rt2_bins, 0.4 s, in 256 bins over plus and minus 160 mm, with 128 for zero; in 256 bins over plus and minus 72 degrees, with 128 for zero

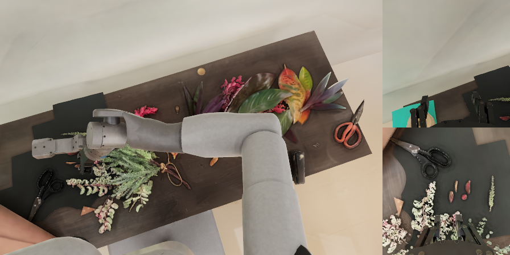R 347 113 113, 6 50 -87, 99 -14 -1, 25. L 475 338 249, 81 -19 -56, -25 -97 -3, 72. Camera 115 -140 1018, 26 -8 -96, -28 -96 0

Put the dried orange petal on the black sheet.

0 109 55 176 123 129 154 184 128 128 128 128 128 128 0
